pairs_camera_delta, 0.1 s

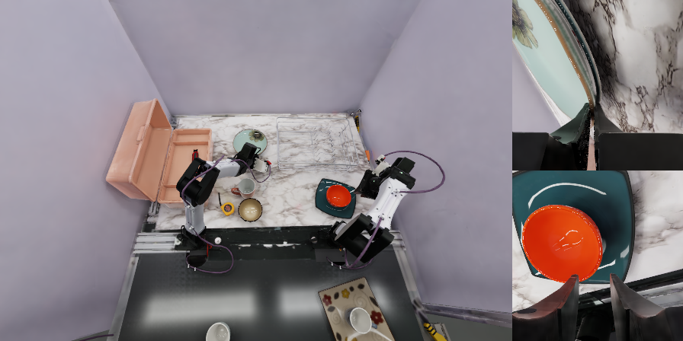R 447 93 868, -2 8 100, 91 42 -2, 28. L -58 -80 1090, 21 -24 95, -21 93 28, 5. Camera 950, 0 -49 -87

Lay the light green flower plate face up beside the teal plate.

R: grip=+1 | L: position x=-1 y=+4 z=-9 rotation rx=+0.1 ry=-0.3 rz=-0.8 grip=+12
